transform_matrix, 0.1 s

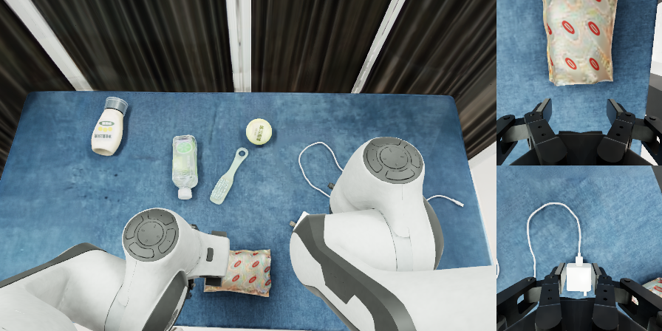R 419 -206 118, -1 0 -100, -85 53 1, 32. L 350 92 67, 2 1 -100, -100 8 -2, 67. Camera 245 -43 843, 39 2 -92, 0 -100 -2
right matrix: -0.525 -0.851 -0.009 0.419 -0.851 0.525 -0.003 -0.206 0.008 0.006 -1.000 0.118; gripper: 0.032
left matrix: -0.076 -0.997 0.019 0.350 -0.997 0.076 0.011 0.092 -0.012 -0.018 -1.000 0.067; gripper: 0.067

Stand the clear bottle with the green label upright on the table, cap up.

left matrix: -0.206 -0.977 0.050 0.375 -0.977 0.208 0.042 0.098 -0.051 -0.041 -0.998 0.075; gripper: 0.074
